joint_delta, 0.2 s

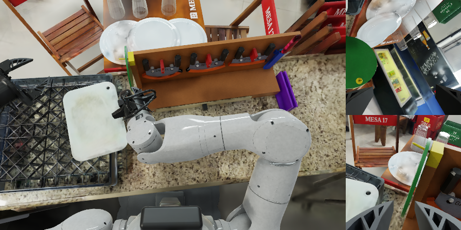R joints 33 -79 -16 -112 143 3 -65, 437 141 279, 80 33 -50, 45 -88 14, 23. L joints -112 -22 117 -88 104 11 47, 481 421 354, 78 -52 -35, 63 62 47, 76. Camera 137 4 974, 30 -1 -95, 0 -100 1

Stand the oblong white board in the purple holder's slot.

R524586435406338569630506 L500500500501500500501499
